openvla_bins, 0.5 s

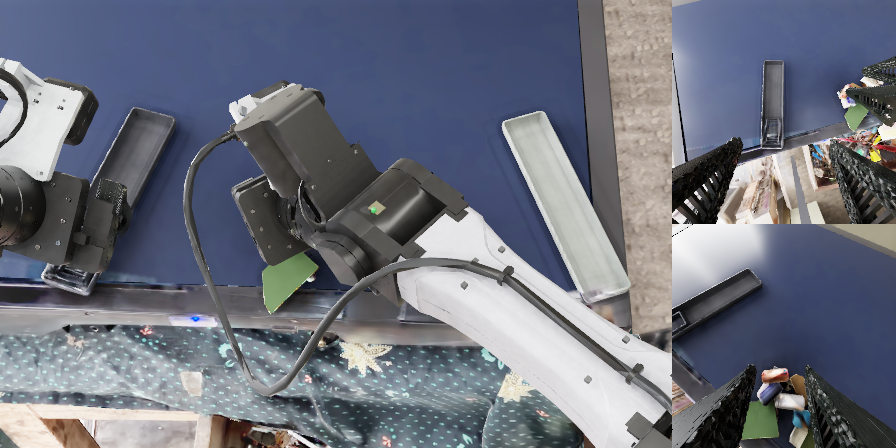R -49 -28 915, -32 -14 94, 87 -45 22, 51. L -214 -16 837, 23 -3 97, 94 27 -22, 94. Camera 940, -5 -50 -87

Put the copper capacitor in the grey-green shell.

129 137 139 124 131 123 140 128 128 128 128 128 128 255
